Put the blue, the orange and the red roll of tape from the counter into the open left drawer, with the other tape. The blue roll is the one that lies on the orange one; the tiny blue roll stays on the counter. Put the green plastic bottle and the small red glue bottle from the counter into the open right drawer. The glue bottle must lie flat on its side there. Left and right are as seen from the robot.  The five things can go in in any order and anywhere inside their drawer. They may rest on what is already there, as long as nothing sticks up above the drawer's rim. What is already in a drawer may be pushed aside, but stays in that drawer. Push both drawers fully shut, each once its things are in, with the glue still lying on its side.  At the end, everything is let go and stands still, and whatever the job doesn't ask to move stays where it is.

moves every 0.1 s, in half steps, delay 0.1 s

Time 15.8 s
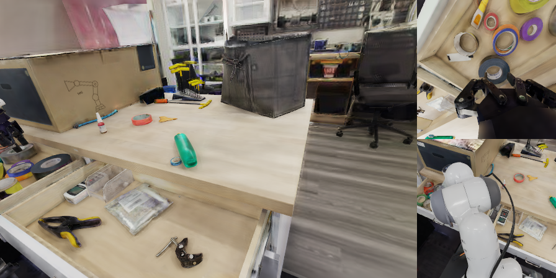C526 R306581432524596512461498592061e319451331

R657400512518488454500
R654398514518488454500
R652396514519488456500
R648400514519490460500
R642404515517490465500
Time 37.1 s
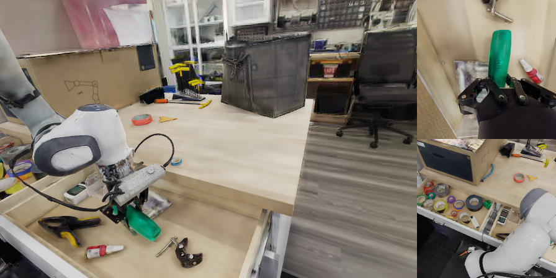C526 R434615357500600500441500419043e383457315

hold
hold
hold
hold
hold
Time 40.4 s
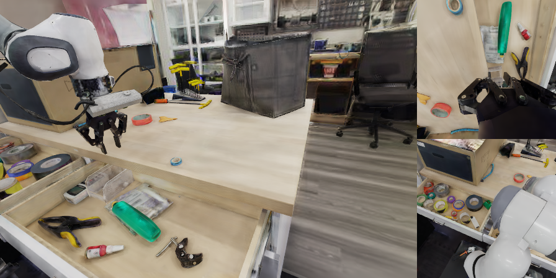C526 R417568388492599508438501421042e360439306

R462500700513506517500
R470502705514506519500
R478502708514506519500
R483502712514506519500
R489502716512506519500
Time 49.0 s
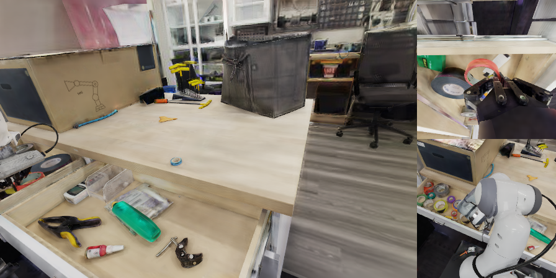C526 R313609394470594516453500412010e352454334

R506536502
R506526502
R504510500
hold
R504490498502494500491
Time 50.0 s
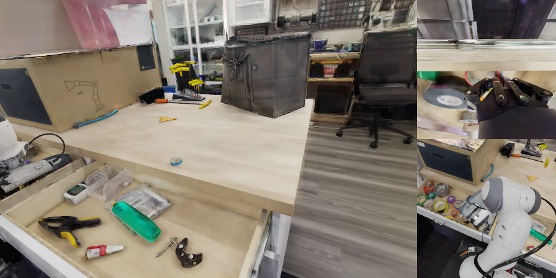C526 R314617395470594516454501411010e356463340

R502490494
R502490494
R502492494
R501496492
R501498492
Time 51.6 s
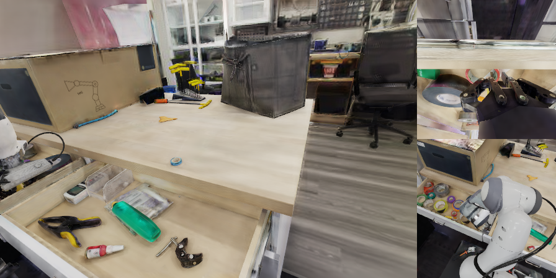C526 R314616394469594515455500410030e356461339

hold
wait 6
R500486502
R500472502
R500432498498506500510
R497396492496510500510
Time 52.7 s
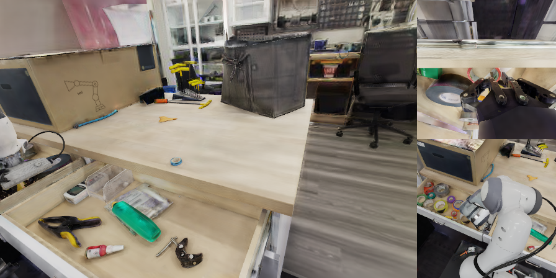C526 R315614396470594516454500411033e353457335

R513368463488532497507
R529352436479552494500
R548362400473570488500
R563374377469580486500
R559388363467586485500
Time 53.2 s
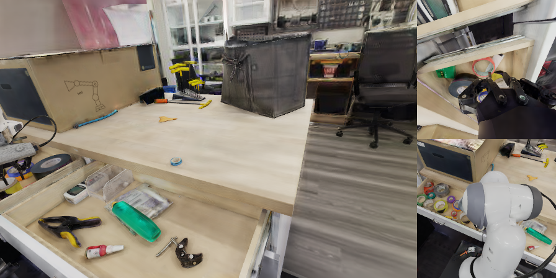C526 R320593389476596513427491432040e341441315

R555398359467588485500
R537406357467590485500
R521410356467592485500
R503428361471586484500
R493444366473580484500
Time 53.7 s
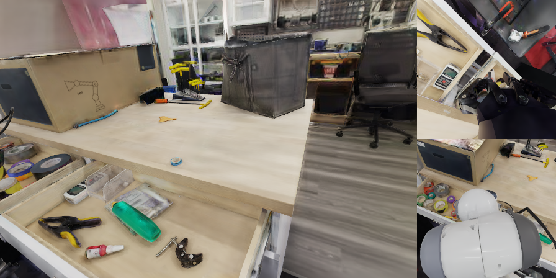C526 R326577365487599500402487486040e327432285

R489494383475572484500
R490538400477568486500
R491576431479562490500
R488600455479556494500
R489598483486544497500
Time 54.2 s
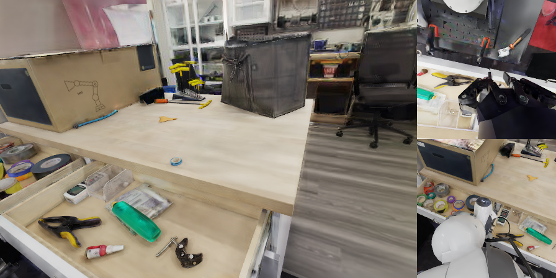C526 R325579347494599490404497528040e320433271

R486592497486532501500
R483586509490520505500
R479582520494510506500
R474570526497504508500
R472562526497502510500
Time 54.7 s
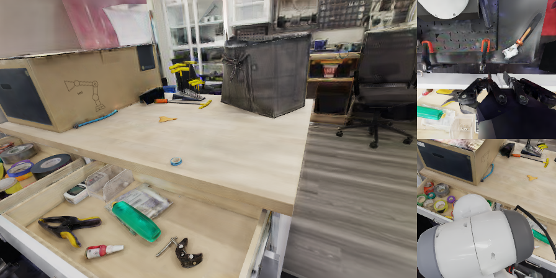C526 R328593344497599485410504544040e327432292

R472544524499502512500
R476528522499500510500
R479516520501500508500
R483510517500498506500
R487508517
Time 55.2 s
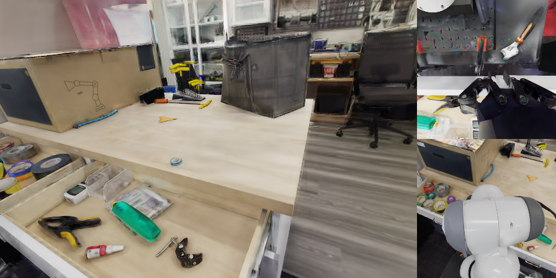C526 R326599346494599484411502545040e336434304

R489506515
R489506513
R493506509
R496504504
hold
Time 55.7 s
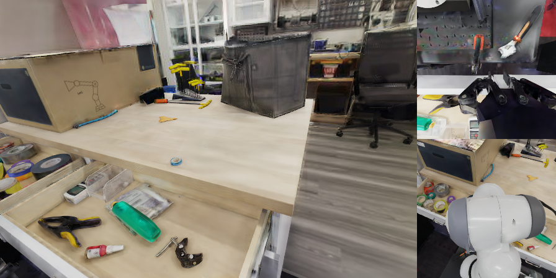C526 R324600348493598484411500545040e337435306

hold
hold
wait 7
R509498511502500498500
R514498523504500498500
R523498540506500498500
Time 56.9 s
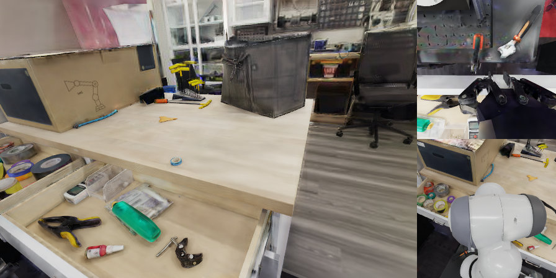C526 R325600349492599485410500544040e339436307

R524500552506502498500
R532504574510504495500
R540506601514506495500
R555506634522506494500
R565506657526508494500
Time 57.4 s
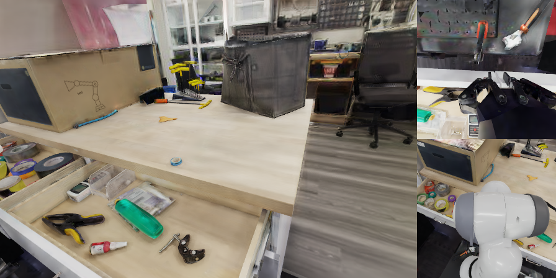C526 R330600354496599488409502541040e341437309

R572508673528508496500
R574510679528508496500
R574510679530508494500
R574512677530506494500
R572512673539504489500
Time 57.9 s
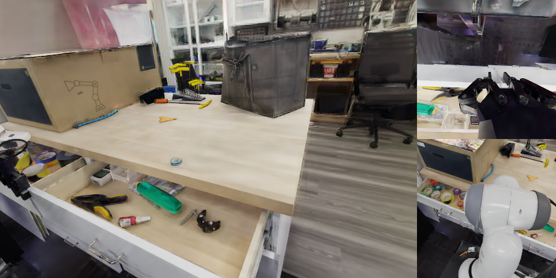C526 R342601380501600504409499540040e345442319

R569514665547502486500
R550512628539502489500
R546512621537500489500
R543512617539498487500
R538512605533498489500
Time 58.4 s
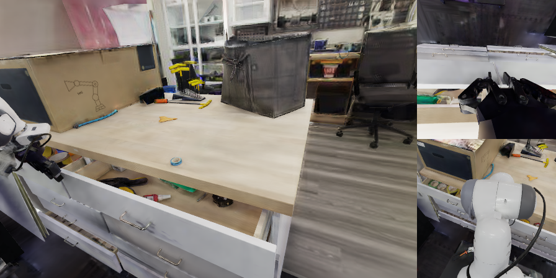C526 R353601400507596528408496538040e340448329

R534512598527500490500
R529512588517502493500
R528510580512504495500
R526508576508504497500
R526508572506506500500
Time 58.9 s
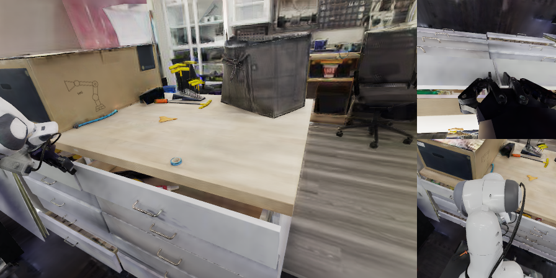C526 R357602411510592538407496536040e334454337

R523506568504506500500
R523506564
R516506553
R511506543
R507506534
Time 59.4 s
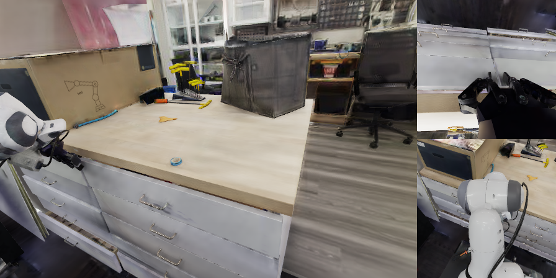C526 R360602417511592539407496537040e337456338

R504506528
R502506524
R502506524
R502506524
R502506522
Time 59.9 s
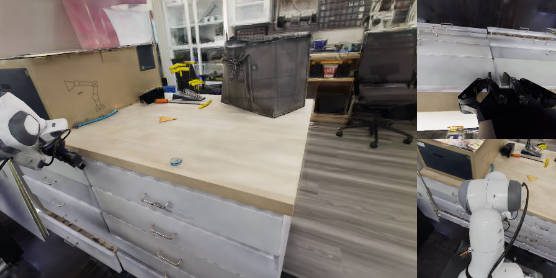C526 R361602417511592539407496537040e337456339

R502506520
R501506518
R499506516
R499506514
R499506514
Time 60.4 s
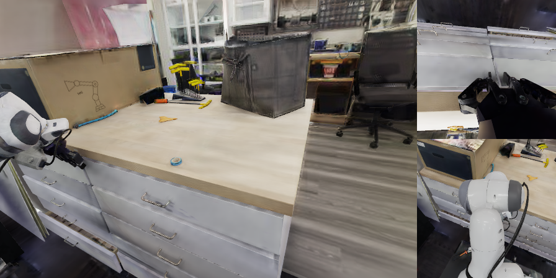C526 R361602418511592539407496537040e337457339

R499506514
R499506514
R499506514
R499506514
R501504514
R503504514
R503502512
R503502512
R503502512
R503502512
R503502512
R503502512
R503502512
R503502512502494500500
R503502512502486500500
R503502512502486502500
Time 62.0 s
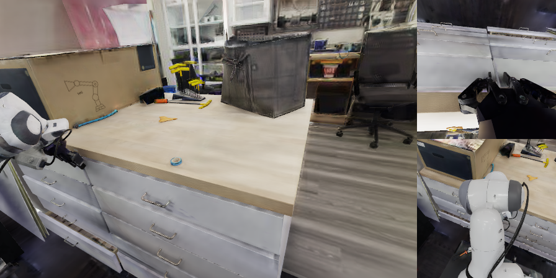C526 R360603418511592538407496535040e338457339

R503500512502490500500
R498498500504494500500
R491496489504494498500
R477480458500494500540
R460466425496494500540
